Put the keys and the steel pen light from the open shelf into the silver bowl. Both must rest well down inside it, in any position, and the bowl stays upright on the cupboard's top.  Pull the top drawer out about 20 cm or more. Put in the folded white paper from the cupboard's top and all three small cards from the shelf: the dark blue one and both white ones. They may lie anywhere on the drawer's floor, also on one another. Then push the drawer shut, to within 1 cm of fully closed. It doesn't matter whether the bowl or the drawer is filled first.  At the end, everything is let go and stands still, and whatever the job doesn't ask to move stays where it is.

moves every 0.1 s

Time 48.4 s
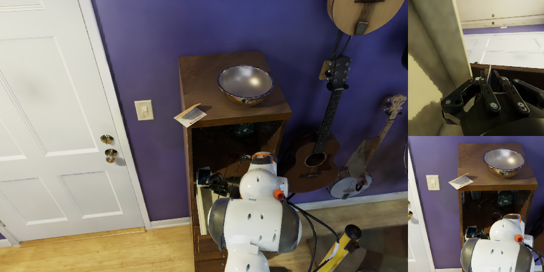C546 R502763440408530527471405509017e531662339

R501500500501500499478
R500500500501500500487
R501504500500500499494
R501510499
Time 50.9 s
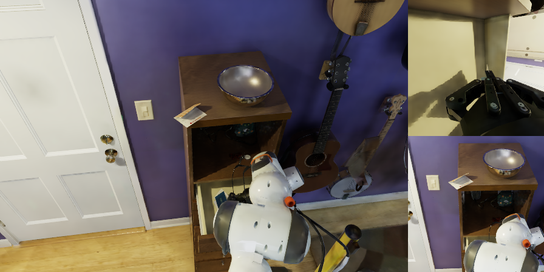C546 R523778417423564497436423499003e534660334

R495516514501497498498
R495512513
R495508514
R495506514
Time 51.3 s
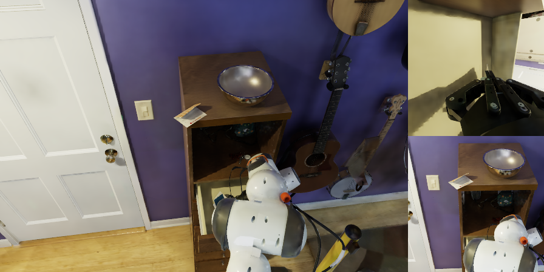C546 R523782418425566496434425498003e534661337

R494505515
R493505515
R492505516
R492504516
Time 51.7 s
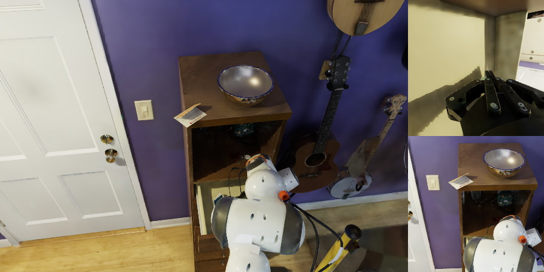C546 R522785418425566495434425497003e533662339

R492502516
R493502515
R493501514
R494501514
R494501513
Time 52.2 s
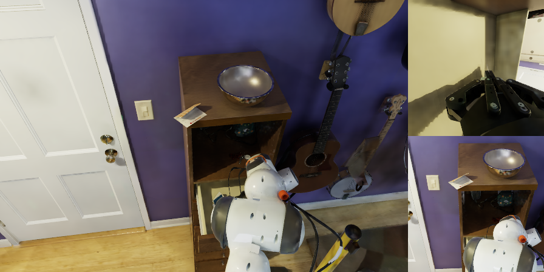C546 R522785419425566495434425497003e533663340

R494501513
R495501511
R496500508
R498500504
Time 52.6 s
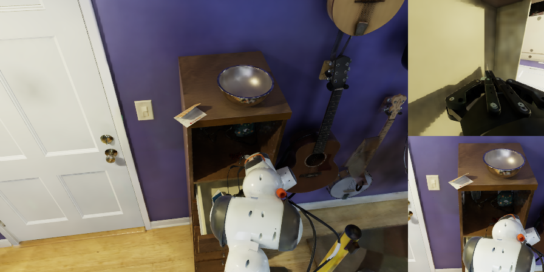C546 R521786422424565497435424496003e533664341

hold
hold
hold
hold
R500499498499500500540
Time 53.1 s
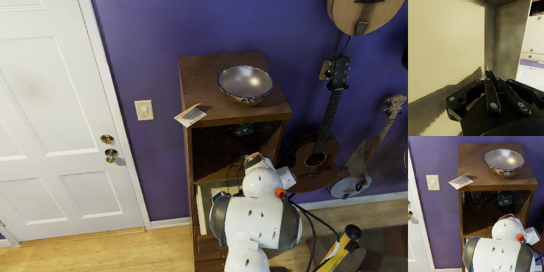C546 R520786422424565497435424496004e533664342

R500499498499500500540
R500499498499500500540
R500497499500500500533
R502495500501500498525
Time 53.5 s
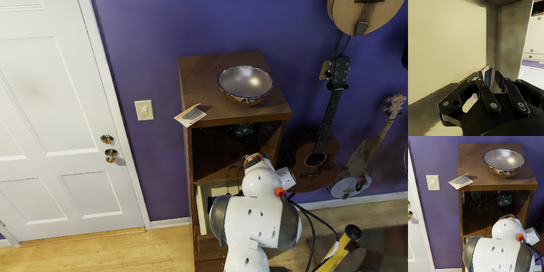C546 R520787422425565496435424497036e532664342

R504495500501500495517
R506495499502500491508
R509495497502500487500
R511494494502501484500
